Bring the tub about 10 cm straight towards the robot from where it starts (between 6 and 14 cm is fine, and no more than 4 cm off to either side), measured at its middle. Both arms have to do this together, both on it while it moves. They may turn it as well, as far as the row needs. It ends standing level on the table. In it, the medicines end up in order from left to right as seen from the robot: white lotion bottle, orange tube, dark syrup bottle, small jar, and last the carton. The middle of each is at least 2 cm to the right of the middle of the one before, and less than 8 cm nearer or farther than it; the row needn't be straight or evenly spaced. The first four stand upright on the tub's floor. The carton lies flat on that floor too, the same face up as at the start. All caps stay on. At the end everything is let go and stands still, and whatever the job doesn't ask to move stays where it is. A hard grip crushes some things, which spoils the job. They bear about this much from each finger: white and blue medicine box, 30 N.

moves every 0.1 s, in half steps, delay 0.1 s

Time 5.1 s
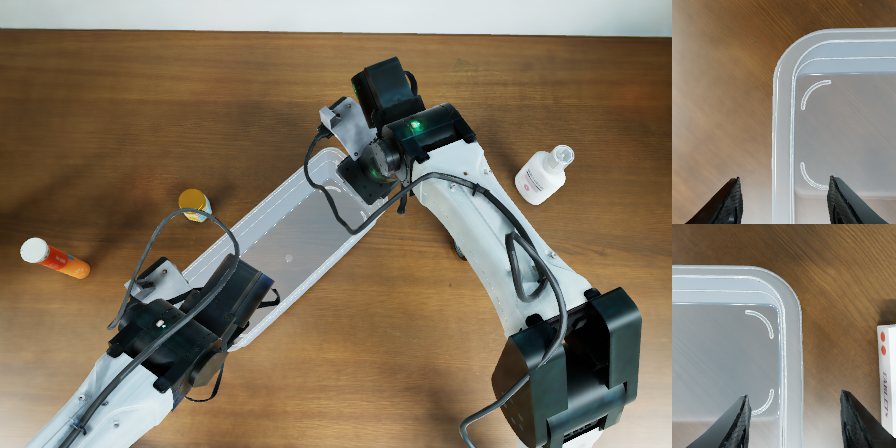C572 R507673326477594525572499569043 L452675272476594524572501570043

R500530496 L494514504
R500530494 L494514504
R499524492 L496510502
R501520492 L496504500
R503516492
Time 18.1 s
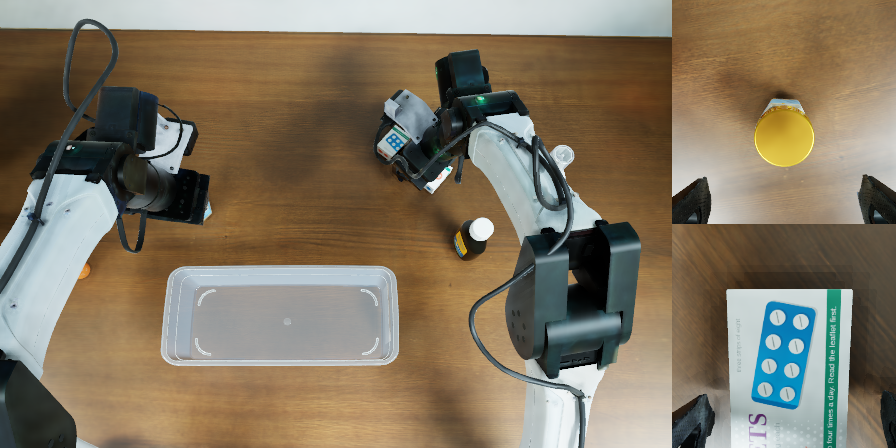C572 R531694342474594523565500576082 L441674317504597524599500484073

R499508492
R501508492
R501508492
R502508494
R502504496
hold
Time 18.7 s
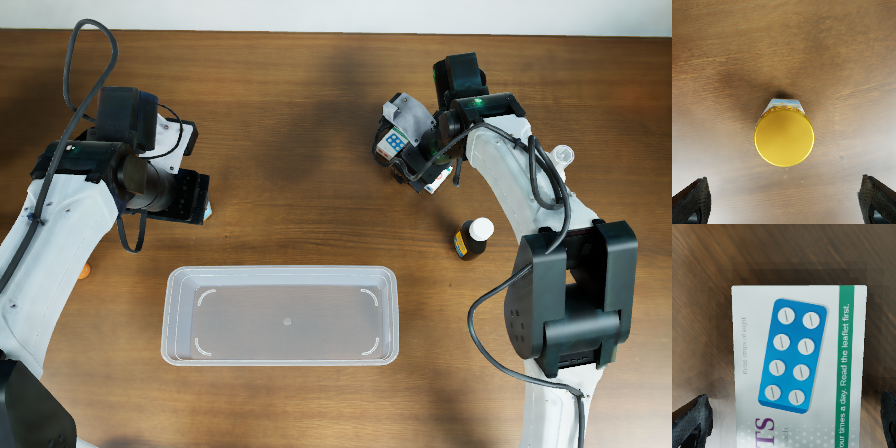C572 R530695341474594522566501575082 L441674317504597524599500484073

hold
hold
hold
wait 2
R500498502500500500495
R500498502500500500495
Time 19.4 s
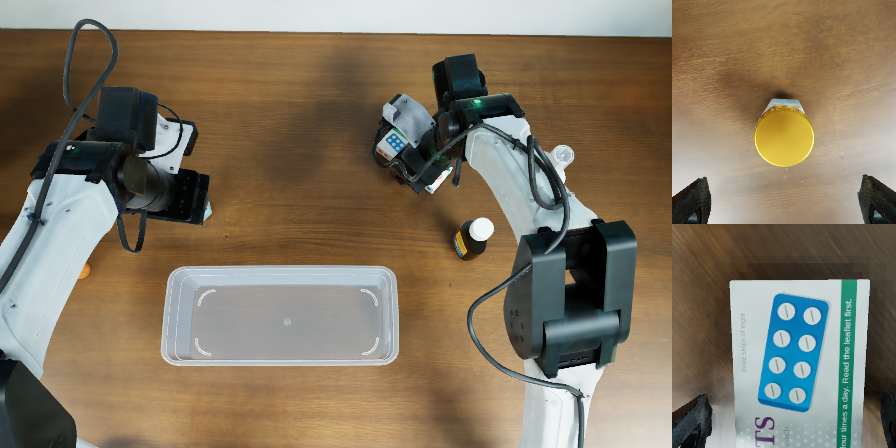C572 R530696341475594521566501575081 L441674317504597524599500484073

R500498502500500500492
R500498502500500500492
R500498502500500500492
R500498502500500500492
R500498502500500500492
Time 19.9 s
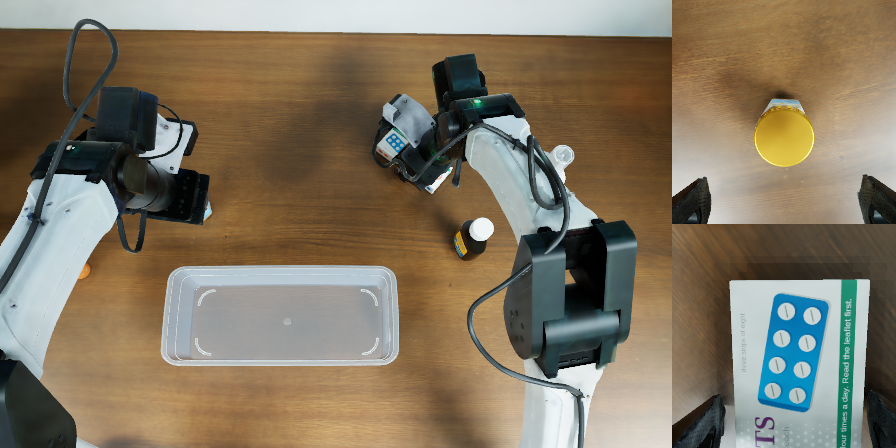C572 R530696341475594521566501575067 L441674317504597524599500484073

R500498502500500500492
R500498502500500500492
R500498502500500500492
R500498502500500500492
R498498502500500500492
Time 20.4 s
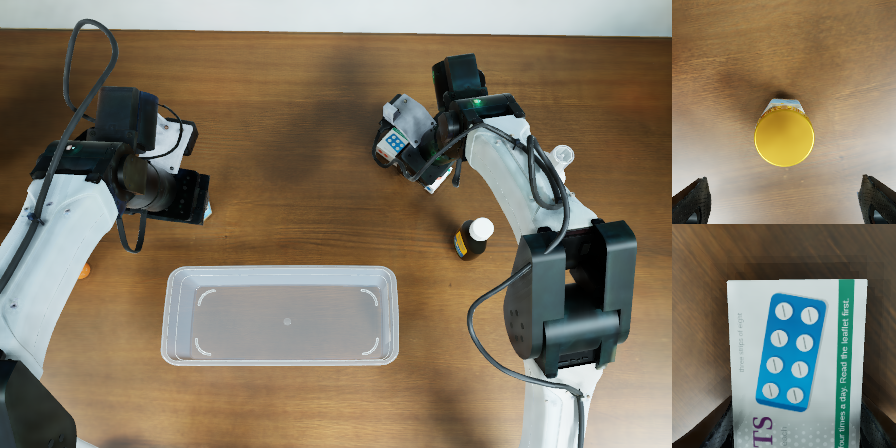C572 R531696341475594521566500575052 L441675317504597524599500484073

R498498502502500500492
R500498502502500500492
R498498500500500500495
R498498500500500500495
R494464502506498502506
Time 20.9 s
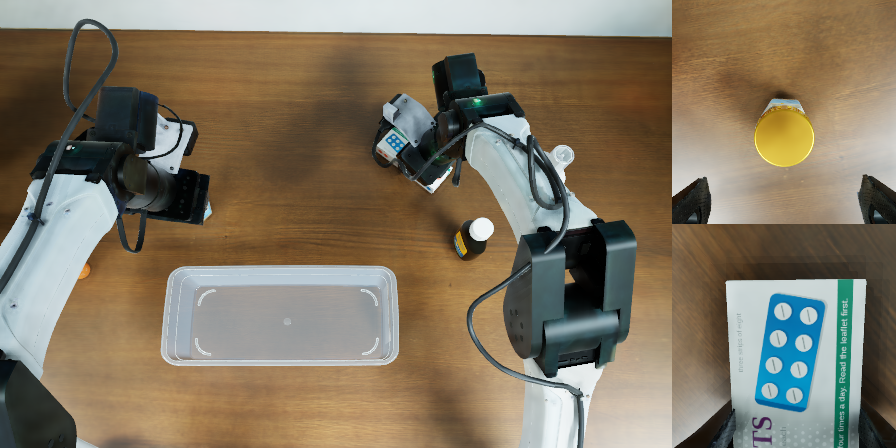C572 R531696341475595521566500575049 L441675317504597524599500484073

R490428505510496501500
R478396474508488501500
R466362449508480501500
R459358441512474503500
R461378435514472503500
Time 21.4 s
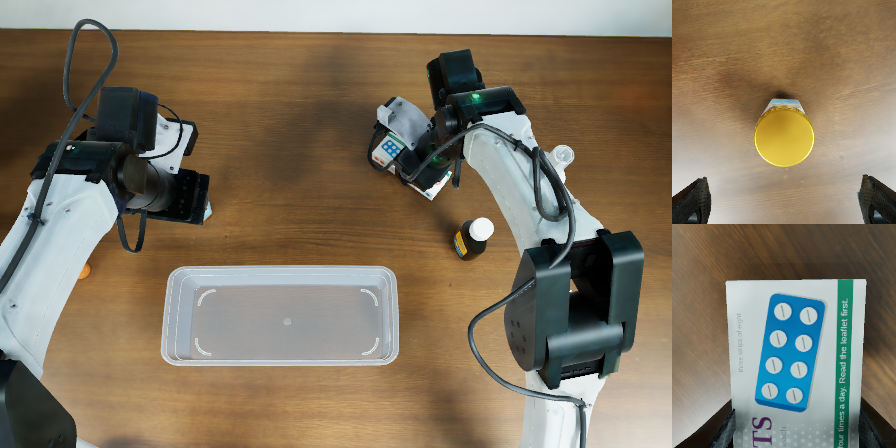C572 R527687335475595517562503578049 L441675317504597524599500484073

R464416425508472503500
R474452432502478502500
R472460430500478502500
R472454426502476504500
R465446415504472504500
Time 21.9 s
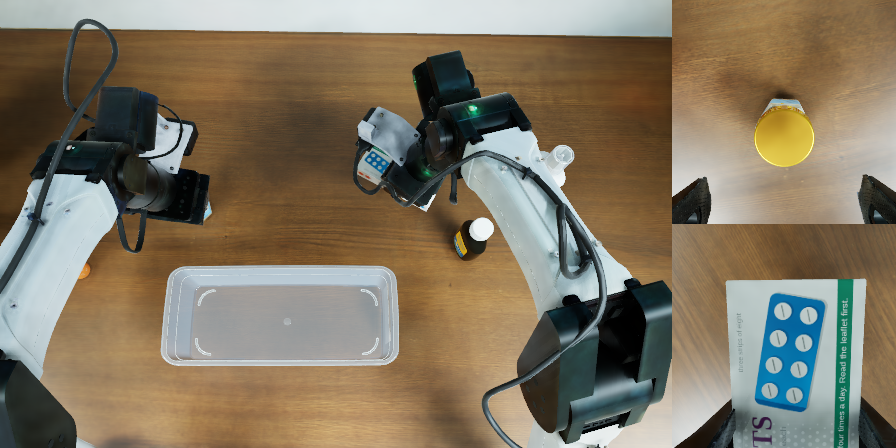C572 R521675323473595515551501586049 L441675317504597524599500484073

R470448432506476506500
R470452430506476506500
R472460422504474504500
R467462410502472504500
R470462428502476506500
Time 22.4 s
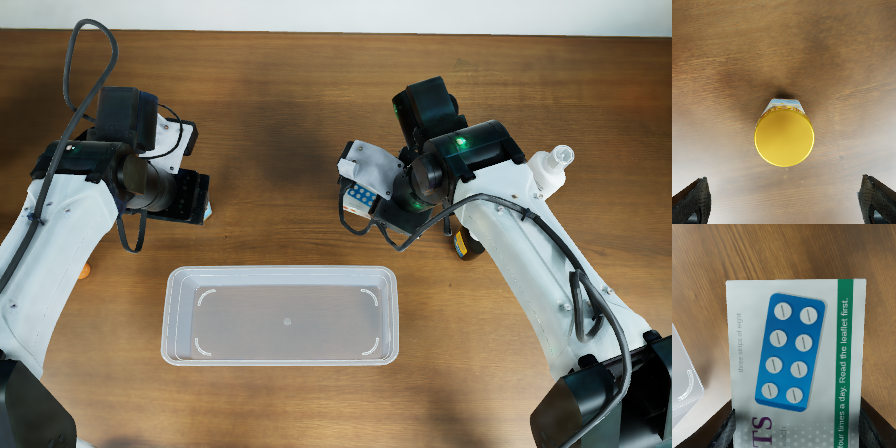C572 R514670310471595511538501592049 L441675317504597524599500484073

R472462428504476506500
R472466422502476504500
R467466408502472504500
R474468428504476506500
R476468428502478506500
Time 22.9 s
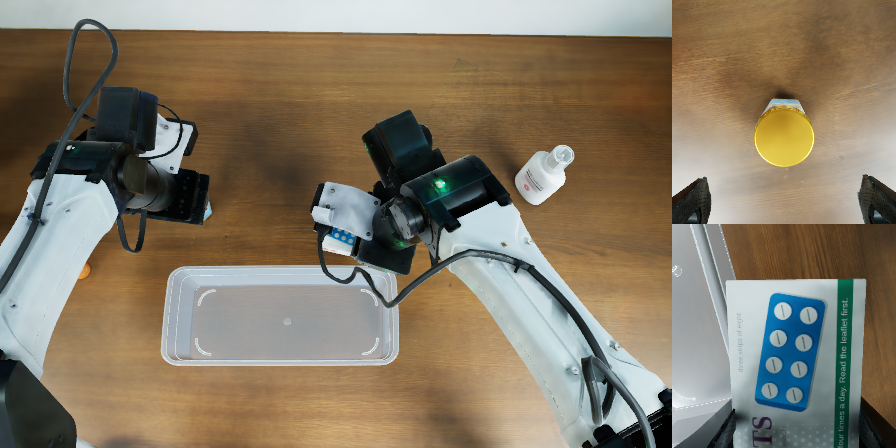C572 R507665296470595507524501597049 L441675317504597524599500484073

R476470422502476504500
R469470412500474504500
R478474432502478504500
R485482439502482504500
R489492441500484504500
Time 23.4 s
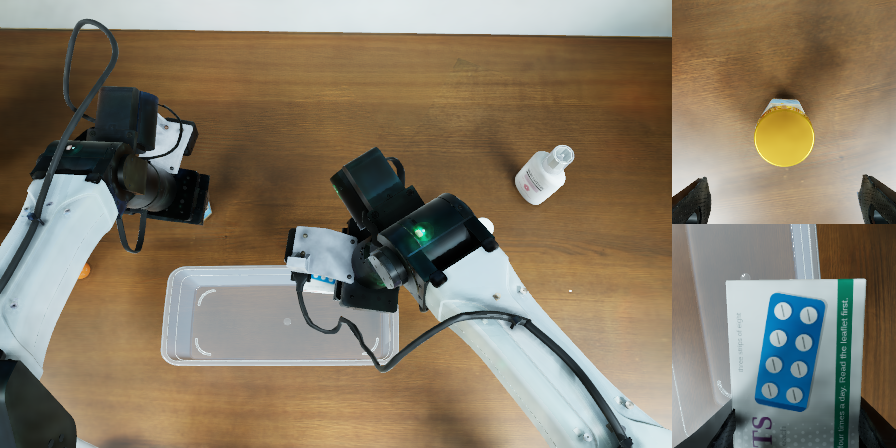C572 R501661284469595503510500599049 L441675317504597524599500484073

R489494441500482504500
R490492449500484504500
R495490464502490504500
R500500476502494506500
R505506484502496506500
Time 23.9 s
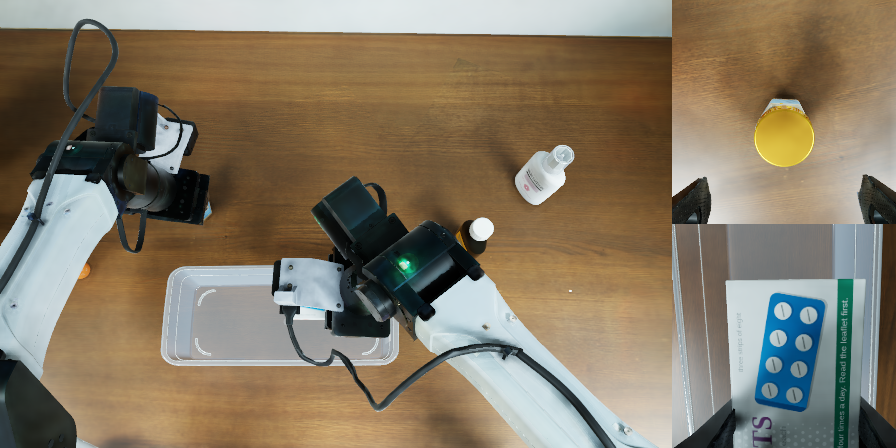C572 R498662276469595500502501600049 L441675317504597524599500484073

R505508488502496506500
R505508488502496506500
R503508490502496506500
R503508488502496506500
R503504490502496506500
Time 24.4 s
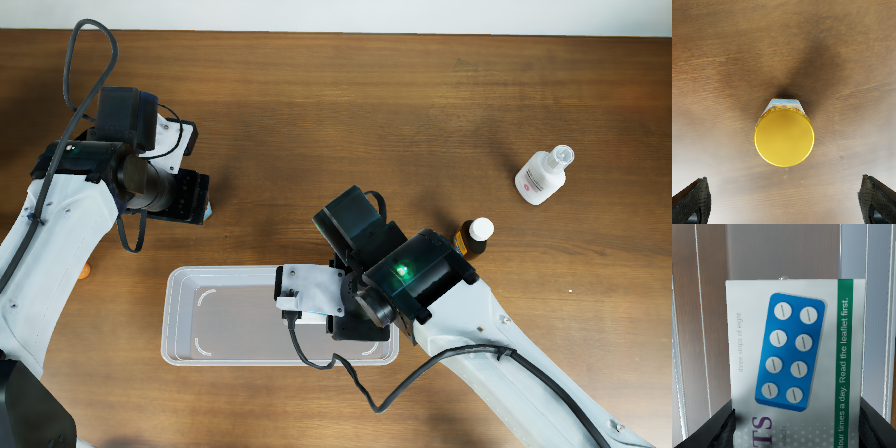C572 R498666276469595500502501600049 L441675317504597524599500484073

R505500488502496504500
R503496490502496506500
R503494490502496506500
R503494490502496506500
R503492490502496506500
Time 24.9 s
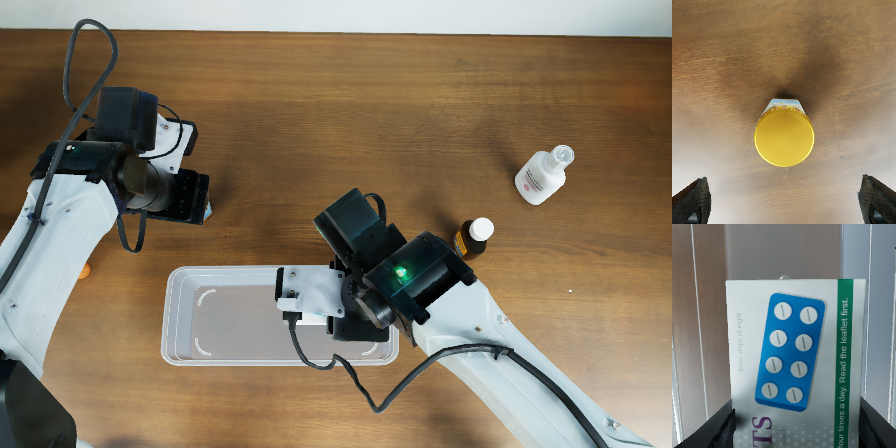C572 R498667276469595500502501600049 L441675317504597524599500484073

R503492490502496506500
R501492492
R502492496
hold
hold
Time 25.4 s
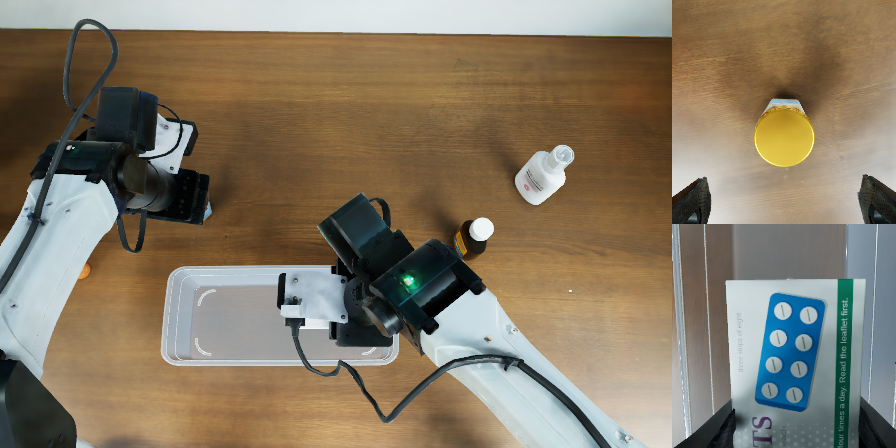C572 R498666274467594500500500600049 L441675317504597524599500484073

hold
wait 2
R500524500500502498500 L500514500
R500550498 L500530502
R504576496496504496500 L500542502
R506588496494504494500 L500544502
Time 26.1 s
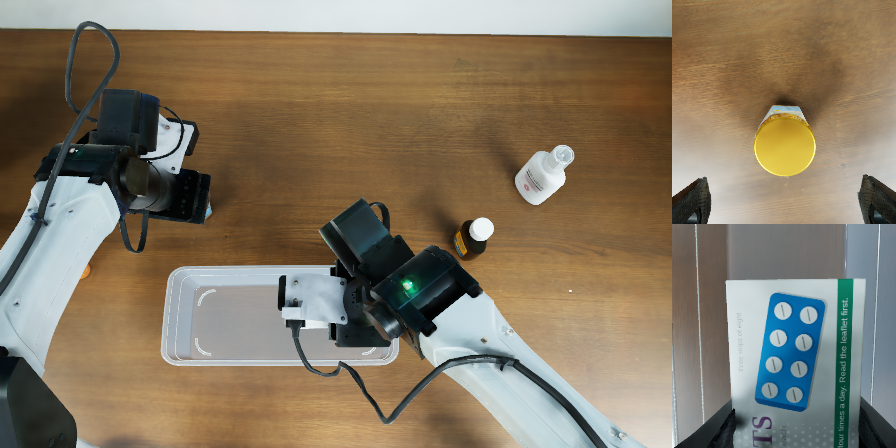C572 R497670275465594502500498600049 L442677318504597526599500484073

R506584496494504494500 L500536502
R507584493491504493500 L500530502
R509576493491504493500 L502526502
R507566493491504493500 L502522500
R507558493491504493500 L500520498
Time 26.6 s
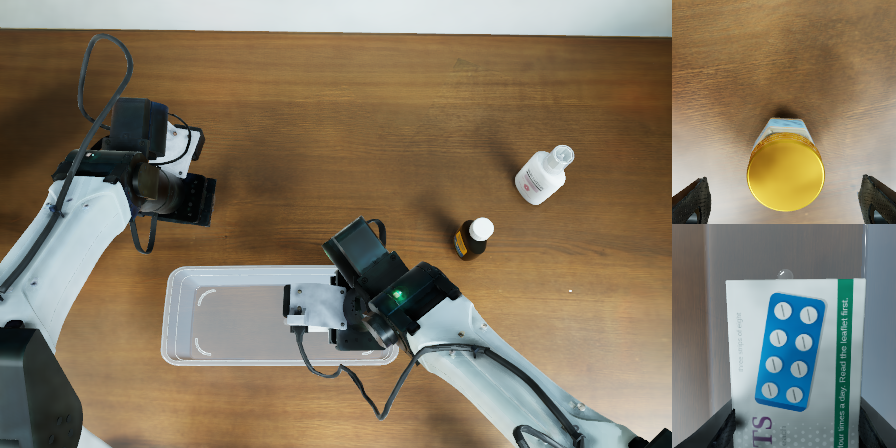C572 R497683275464593502500497600049 L442683319504597525599500484073

R508550495494504494500 L502516500
R508540495494504494500 L502512498
R507536493493504493500 L502514500
R504536496494504494500 L502514500
R506538498494504494500 L502518500
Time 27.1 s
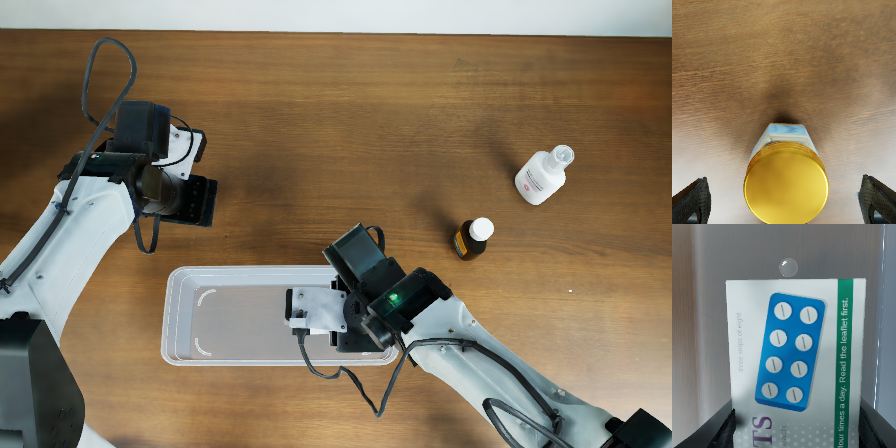C572 R497688275464593502500497600049 L442685320504597525599500484073

R506540496493504493500 L502518500
R506540496494504494500 L502518500
R506536498494504494500 L502514500
R507530493491504493500 L502510498
R508524495493504493500 L502506498
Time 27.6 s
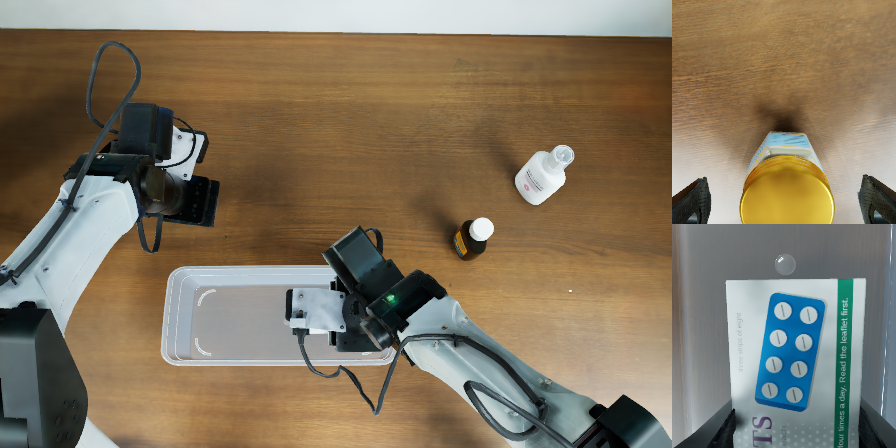C572 R497691275464593503500497600049 L442688321504597525599500484073

R506522496494504494500 L502504498
R506520496494504494500 L502504498
R506520496494504494500 L502504498
R506516498496504494500 L502504498
R504510500 L502504498
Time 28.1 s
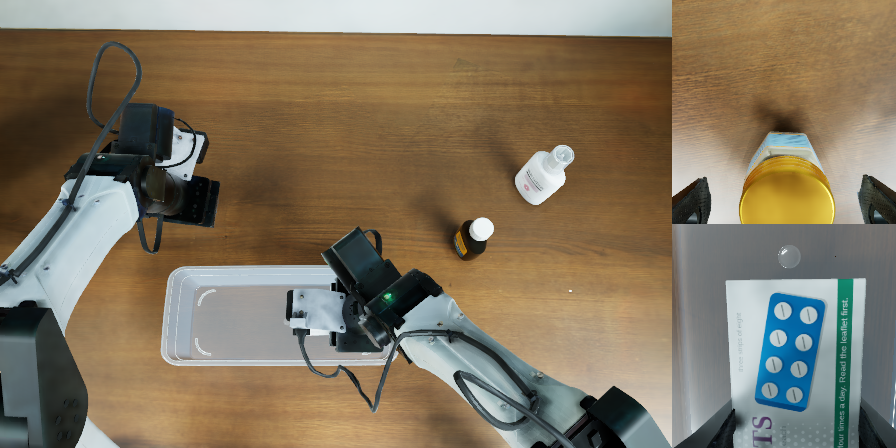C572 R498693274466594501501499600049 L442688320504597524599500484073

R502504502
hold
hold
hold
hold
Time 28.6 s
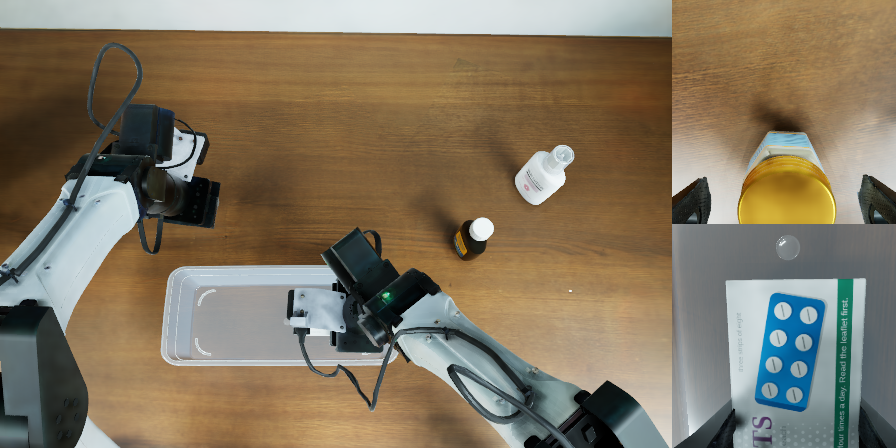C572 R498694274467594501502500600049 L442688320504597524599500484073

hold
R498498500500498502514 L498500500500500502495
R498498500500498502513 L498500500500500502495
R498498500500498502507 L498500500500500500492
L500500500500500500492
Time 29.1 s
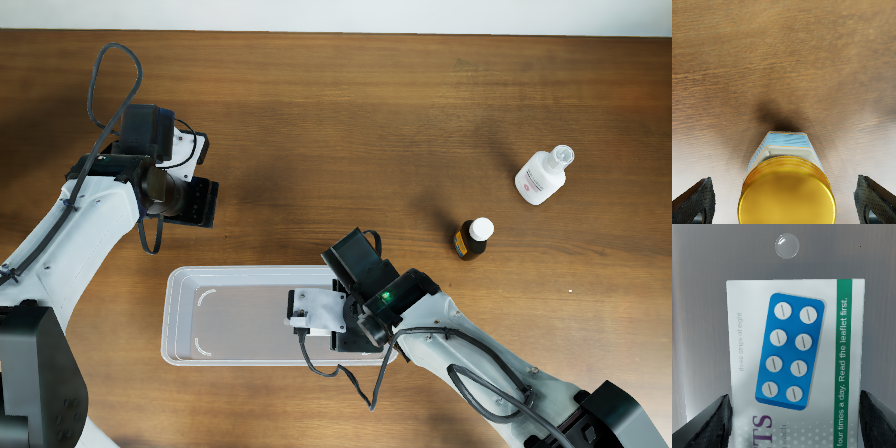C572 R498694274467594501502500600061 L442688320504597524599500484067

L500500500500500500492
L500500500500500500492
L500500500500500500492
L500500500500500500492
L500500500500500500492
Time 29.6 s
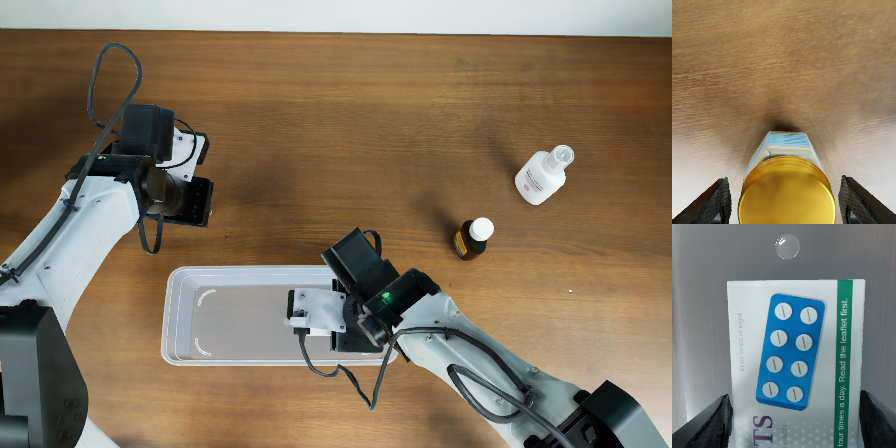C572 R498694274467594500502500600061 L442688320504597524599500484052

L500500500500500500492
L500500500500500500492
L500500500500500500492
L500500500500500500492
L500500500500500500495
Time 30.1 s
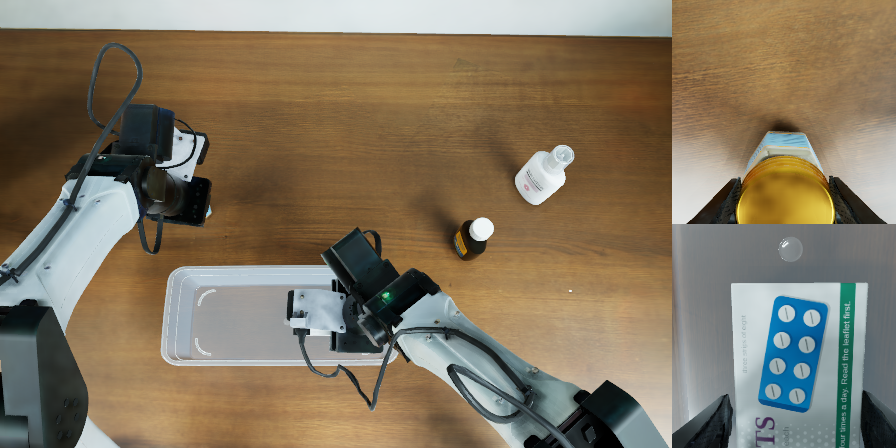C572 R498694274467594500501500600061 L442688320504597524599500484042

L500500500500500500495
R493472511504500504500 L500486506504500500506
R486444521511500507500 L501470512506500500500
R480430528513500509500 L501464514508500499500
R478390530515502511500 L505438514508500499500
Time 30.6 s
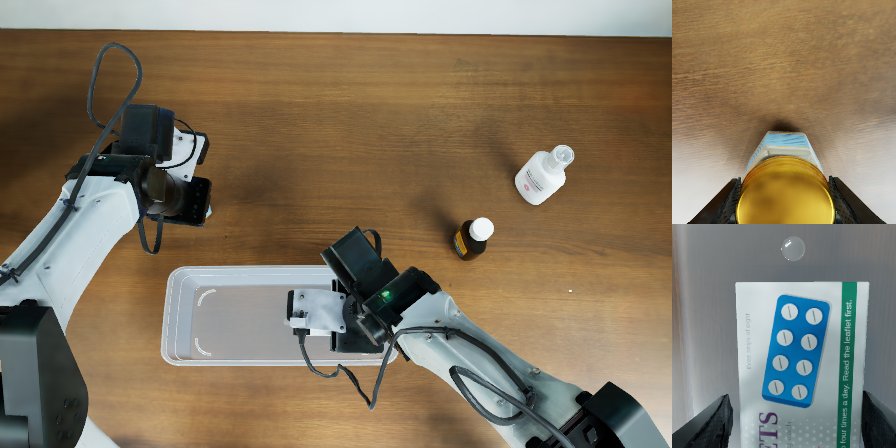C572 R498693274467594500501501600061 L442688320504597524599500484041

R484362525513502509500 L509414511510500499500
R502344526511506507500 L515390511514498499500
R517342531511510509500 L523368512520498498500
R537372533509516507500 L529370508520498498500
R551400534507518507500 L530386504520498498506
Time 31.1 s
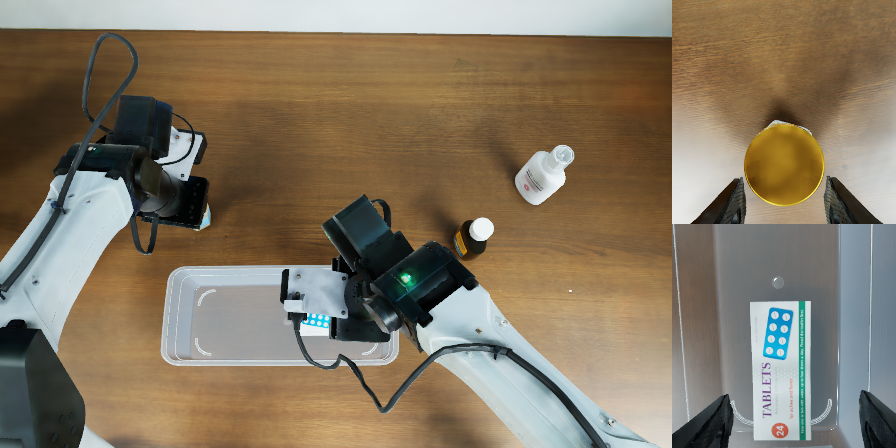C572 R499669277465594502504499600061 L443680316504598520599499485038

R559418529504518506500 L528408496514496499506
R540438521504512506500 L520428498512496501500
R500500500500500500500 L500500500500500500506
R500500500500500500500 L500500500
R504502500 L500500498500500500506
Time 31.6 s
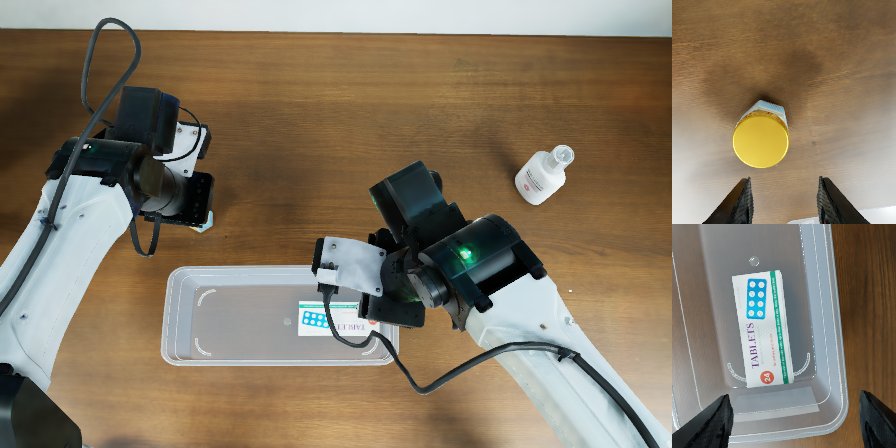C572 R507660281465594505513500599061 L447672314504598521599499486032

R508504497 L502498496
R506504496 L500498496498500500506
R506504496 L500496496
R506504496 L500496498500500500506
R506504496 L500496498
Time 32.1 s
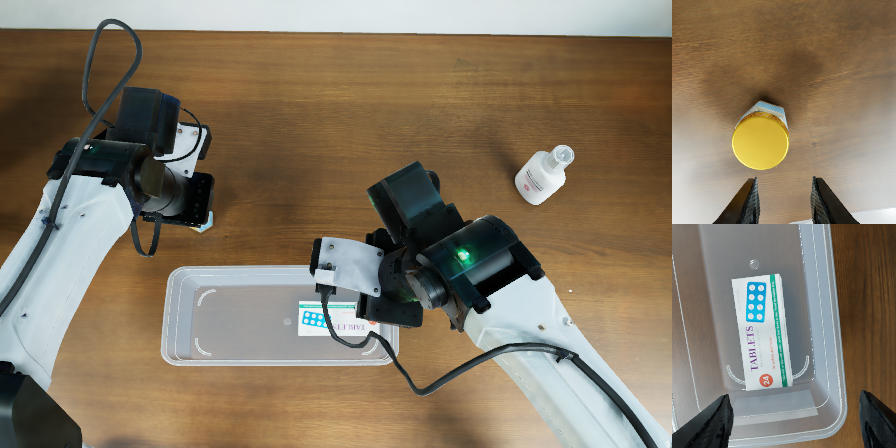C572 R507660281465593505513499599061 L447673314504598521599499486026

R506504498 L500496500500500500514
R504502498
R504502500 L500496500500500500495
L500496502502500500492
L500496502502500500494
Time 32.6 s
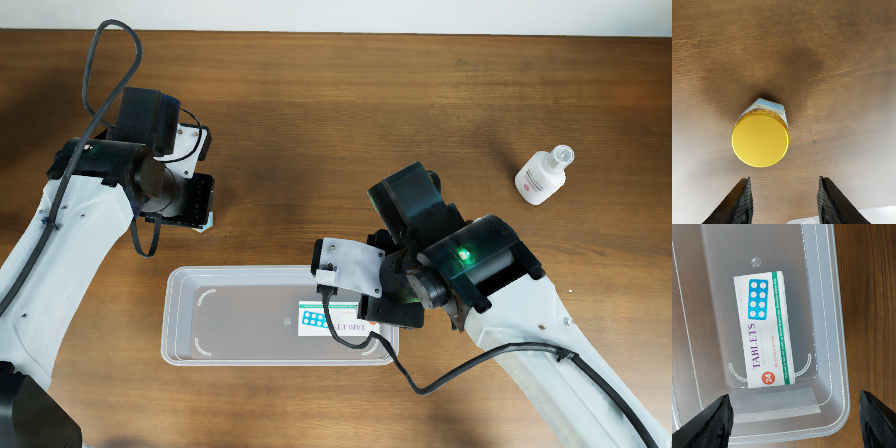C572 R507660281465594504513500599061 L447673314504598520599499486030

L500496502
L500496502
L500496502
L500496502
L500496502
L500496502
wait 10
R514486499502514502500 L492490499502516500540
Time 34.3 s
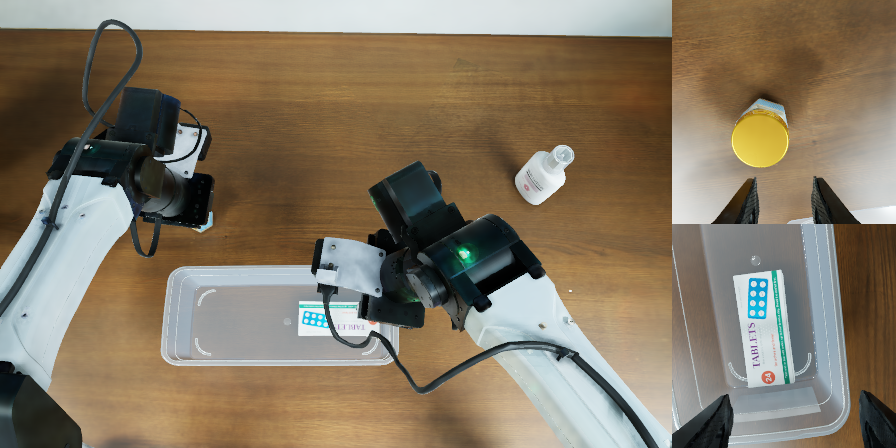C572 R507660281465594504513501599061 L447673314504598520599499486027

R528472500502528502500 L482480497504530500540
R540458497504540502500 L475474492506544500525
R544446494506544504500 L471474486504550500507
R532458493504534504500 L485484485500540500500
R532466493502532502500 L493500489498538498500
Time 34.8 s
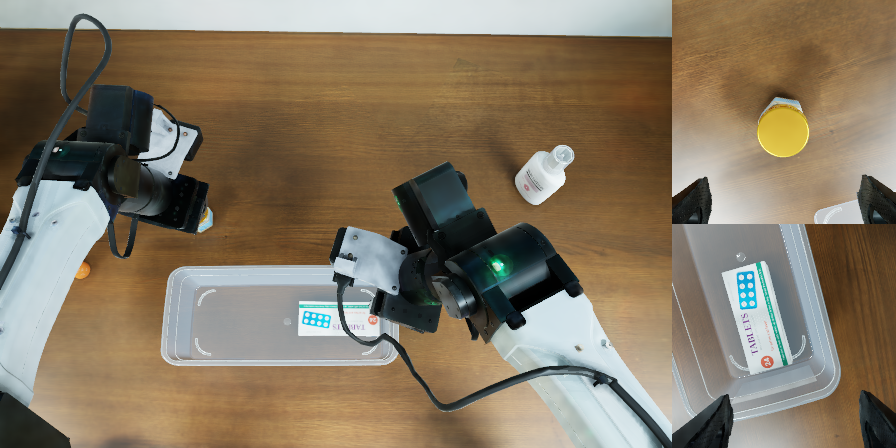C572 R513655281465593511529500596061 L442669314506597523595501470072

R530474494500530500500 L495510492498534496500
R530470494504530500500 L493512493498530496500
R524470496506524502500 L495514490498524496500
R522474494504520502500 L501520492496518496500
R520478494504518500500 L504526494496512496500
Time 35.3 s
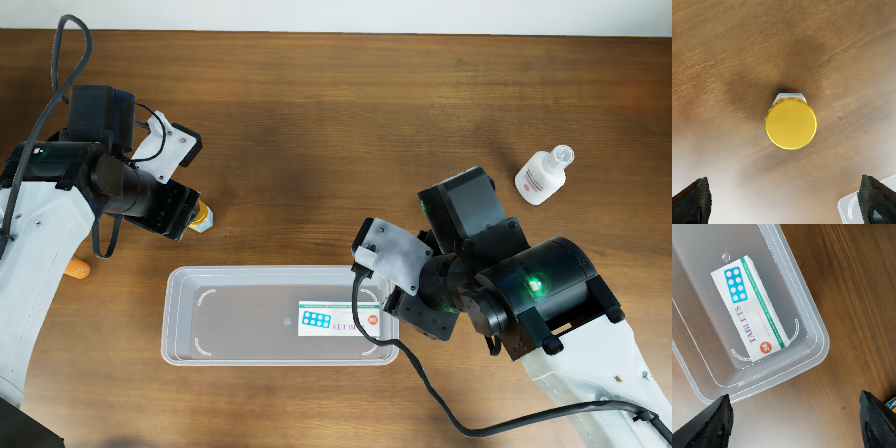C572 R517651280467593515544501590061 L440668313510597523589501455072

R518478495504518500500 L506530496496508496500
R518476495504516502500 L506536494494506496500
R518474497504516502500 L506538494492504497500
R518474497506516502500 L506540494492504497500
R512476499506512502500 L505538492492504497500
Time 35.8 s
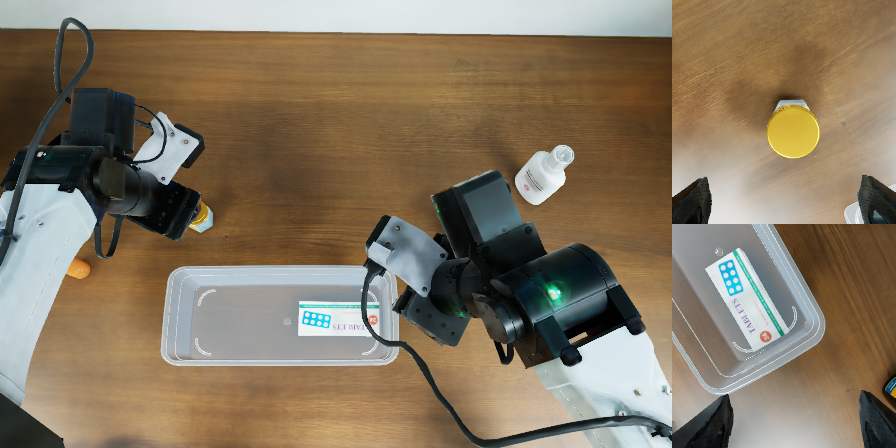C572 R520649279469594516552502586061 L441670315510596525588503453073

R508478501508508501500 L505536490490504497500
R504480502506506502500 L505534488490504497500
R504482502508504501500 L505532490490504497500
R502482502508504501500 L505532490490504497500
R502482502508504501500 L505530490490504497500
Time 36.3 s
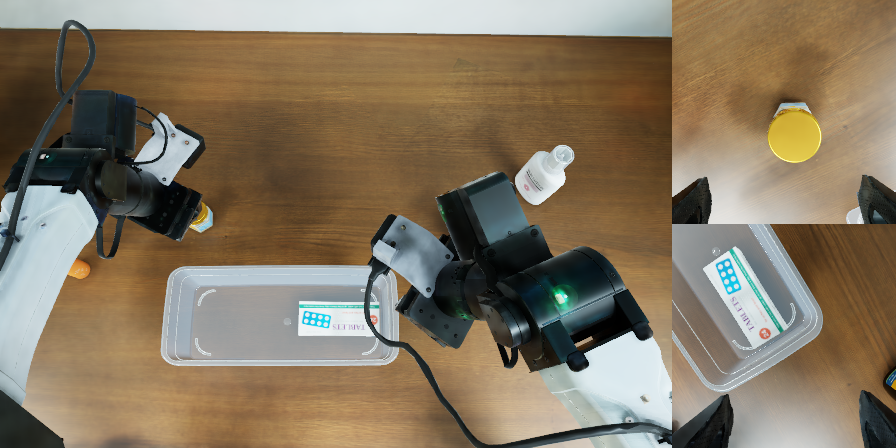C572 R521649278470594517554502584061 L441671315511596525588503453073

R502484502506504502500 L505526490490504497500
R500490502 L504516494494504498500
R498494504 L502508496
R498494504 L500502496
R498496502
